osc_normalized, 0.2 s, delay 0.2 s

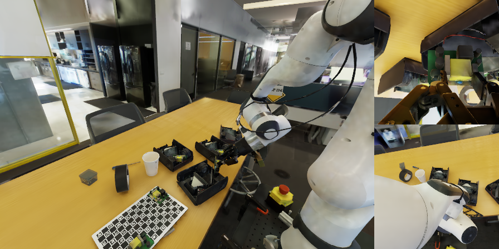R 393 -121 117, 59 38 -71, -54 84 1, 35. Camera 117 462 603, 59 -68 -42, -74 -67 4

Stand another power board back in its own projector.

[-0.008, 0.021, -0.012, 0.000, 0.000, 0.000, 0.99]
